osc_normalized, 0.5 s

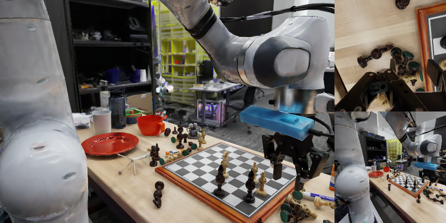R 430 -216 127, 0 -2 -100, 24 97 -2, 46. Camera -67 -381 409, 63 73 -25, 76 -66 -1

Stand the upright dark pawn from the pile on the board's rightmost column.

[0.026, -0.048, -0.087, 0.002, 0.003, 0.001, -0.11]
